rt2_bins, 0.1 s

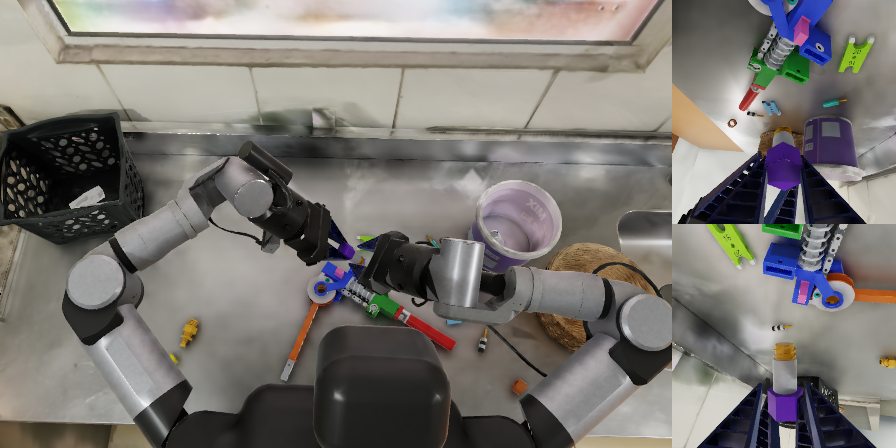R 362 -16 209, 39 45 -80, -89 42 -20, 38. L 372 11 211, -11 -60 -79, 99 -3 -12, 28. Camera 7 32 1181, 40 0 -92, 3 -100 1

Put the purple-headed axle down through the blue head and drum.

0 126 125 138 128 128 128 162 128 128 128 128 128 128 254
